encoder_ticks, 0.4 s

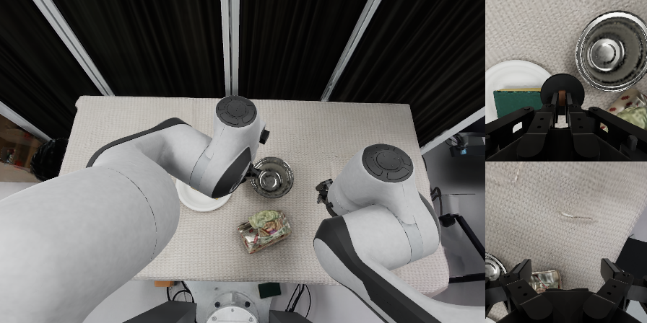R joints -130 17 135 -154 -22 135 42, 382 -210 155, -6 -7 -100, -90 -44 9, 85. L joints -14 13 -9 -131 2 144 -48, 488 31 119, 1 -2 -100, -37 -93 1, 8. Camera 238 19 849, 36 0 -93, 9 -100 3
572,2242,3589,300,1801,3583,2531,85,1886,2192,1941,557,2071,3689,1499,8

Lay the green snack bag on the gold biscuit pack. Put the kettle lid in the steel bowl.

562,2272,3557,296,1790,3553,2501,85,1796,2347,1939,722,2128,3668,1405,0
